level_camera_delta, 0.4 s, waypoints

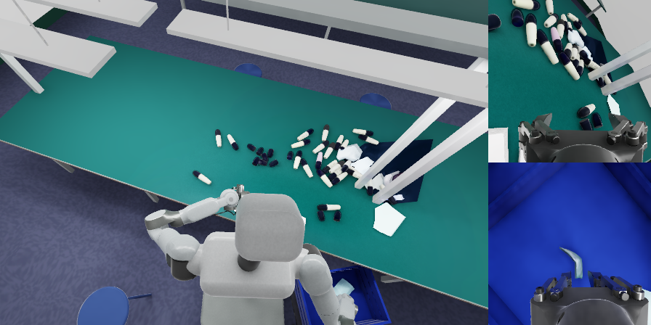R 522 1735 -13, -5 100 2, 50 0 87, 28. L 192 1269 503, 88 41 25, 48 -80 -37, 89. Camera 1454, 1 87 49, 100 -1 0

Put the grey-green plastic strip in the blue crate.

R499501501501499500512 L500500500500500500501
